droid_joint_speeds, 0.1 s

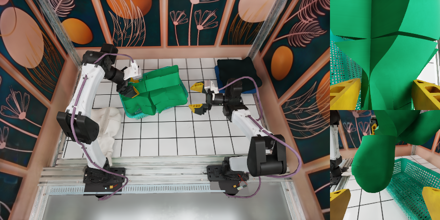R joints 5 76 43 16 -76 -17, 291 -124 251, 17 98 -7, 99 -17 -1, 93. L joints -11 105 116 -87 39 68, 338 129 275, 5 -64 -76, -100 -9 1, 59. Camera -165 5 946, 49 0 -87, -2 -100 -1

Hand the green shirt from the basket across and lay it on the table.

[0.00, 0.00, 0.00, 0.00, 0.00, 0.00, 0.00, 0.00, 0.03, 0.00, 0.01, 0.00, 0.02, 0.72]
